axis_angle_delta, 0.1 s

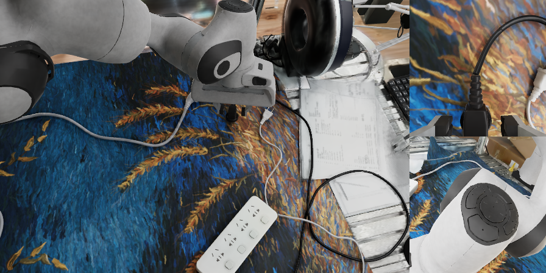R 717 160 43, 5 -27 -96, 92 -36 15, 45. Camera 481 -280 820, 17 43 -88, 97 -23 8

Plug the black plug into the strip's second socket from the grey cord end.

gripper: 0.2
